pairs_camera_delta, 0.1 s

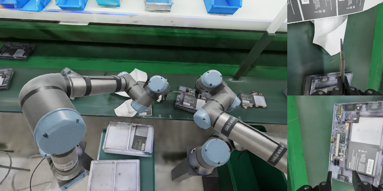R 328 -39 980, 12 11 99, -18 98 -9, 36. L 138 -30 984, 26 7 96, 7 -100 5, 5. Camera 975, 3 -54 -84

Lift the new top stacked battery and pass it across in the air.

R: position x=+105 y=+8 z=+17 rotation rx=-9.5 ry=+5.1 rz=-2.4 grip=+17 | L: position x=-51 y=+76 z=-64 rotation rx=+0.9 ry=-9.5 rz=-14.7 grip=-5
